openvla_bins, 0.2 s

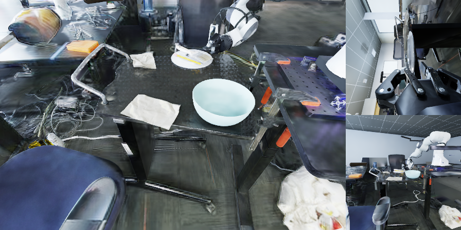R 159 -308 824, -73 49 -48, 1 71 70, 38. Camera 360, 0 -71 -70

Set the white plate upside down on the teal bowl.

128 128 128 128 128 128 99
